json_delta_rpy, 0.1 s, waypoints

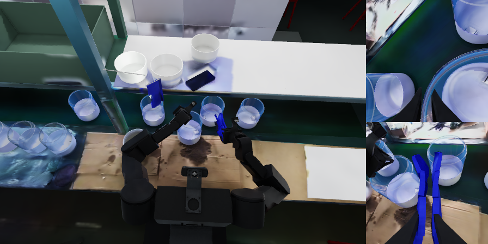R 421 -164 285, 73 39 -56, 33 -92 -21, 15. L 571 62 204, 66 0 -75, -50 -75 -43, 13. Camera -146 40 1254, 53 2 -85, 5 -100 2

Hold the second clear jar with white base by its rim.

{"right": {"position": {"x": -0.1, "y": -0.3, "z": -0.4}, "rotation": {"roll": -0.3, "pitch": -0.2, "yaw": 0.8}, "grip": 0.00}, "left": {"position": {"x": -43.2, "y": -26.4, "z": 9.1}, "rotation": {"roll": -0.3, "pitch": -1.5, "yaw": -1.0}, "grip": 0.00}}
